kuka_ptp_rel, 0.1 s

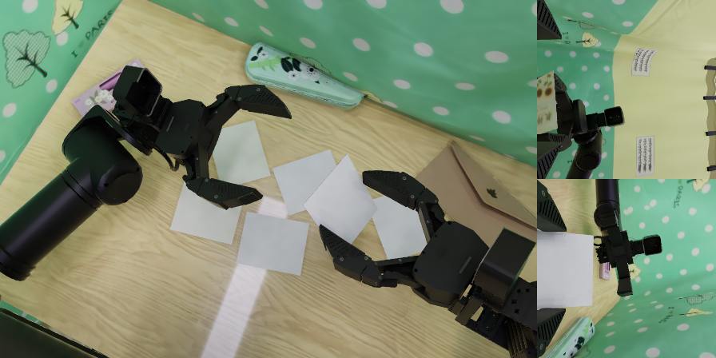R joints 29 -44 -19 -141 -39 33 53, 326 -114 204, 25 90 -36, 95 -30 -10, 88. L joints -2 19 -20 -99 37 -9 -67, 347 -29 240, 5 -93 37, -100 -5 1, 108. Camera 184 -72 765, 23 9 -97, 38 -93 0

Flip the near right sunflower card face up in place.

R: PTP_REL {A1 -1.26, A2 1.46, A3 0.73, A4 2.02, A5 -1.00, A6 -2.83, A7 1.87}
R: GRIP(77.3)
L: PTP_REL {A1 -0.75, A2 -1.23, A3 -0.83, A4 0.99, A5 -0.21, A6 -0.54, A7 -0.25}
